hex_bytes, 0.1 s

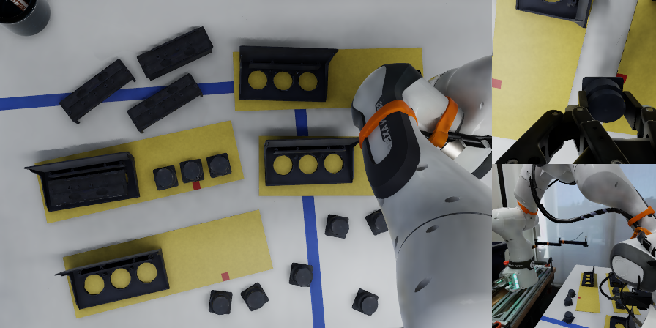R 339 870 133, -1 100 2, -22 -3 98, 41. Camera 966, 6 100 5, 100 -6 0

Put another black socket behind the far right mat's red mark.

813891879811804811FC4
